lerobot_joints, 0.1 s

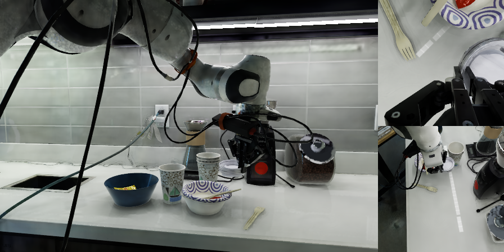R joints 0 40 6 -75 7 120 -4, 751 101 116, 6 19 -98, -11 98 19, 10. Camera 213 -422 324, 54 84 -10, 84 -54 0
{"j1.pos": 0.2, "j2.pos": 39.5, "j3.pos": 6.1, "j4.pos": -75.5, "j5.pos": 7.3, "j6.pos": 119.7, "j7.pos": -3.5, "grip.pos": 11}

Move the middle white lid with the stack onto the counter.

{"j1.pos": 0.0, "j2.pos": 48.2, "j3.pos": 5.8, "j4.pos": -66.5, "j5.pos": 10.5, "j6.pos": 119.8, "j7.pos": 1.9, "grip.pos": 1}
